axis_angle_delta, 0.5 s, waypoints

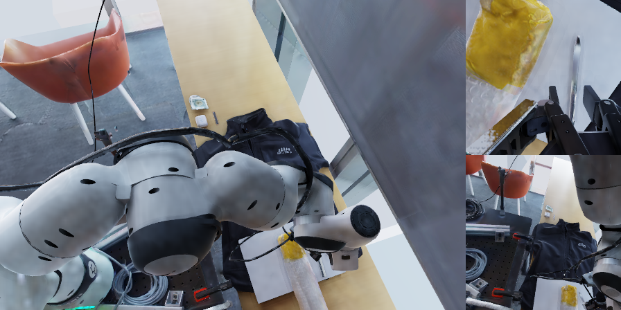R 668 -79 70, -2 1 -100, 86 50 -1, 31. Camera 370 -139 1020, 11 41 -90, 96 -26 0

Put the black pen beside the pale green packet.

position: 1.0 0.2 -4.0; rotation: 0.14 -0.73 -0.67 2.7; gripper: 2.8
